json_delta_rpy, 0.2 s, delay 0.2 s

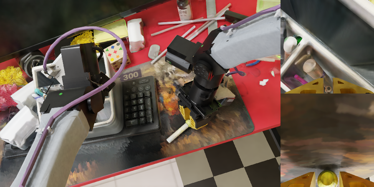R 214 29 18, -17 41 -90, -94 -35 1, 19. L 315 239 149, 65 23 -72, 50 -85 18, 4. Camera -110 45 735, 53 11 -84, -21 -94 -26

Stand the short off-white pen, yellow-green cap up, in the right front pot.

{"right": {"grip": 0.00}, "left": {"position": {"x": -0.2, "y": 0.5, "z": 0.0}, "grip": 0.00}}
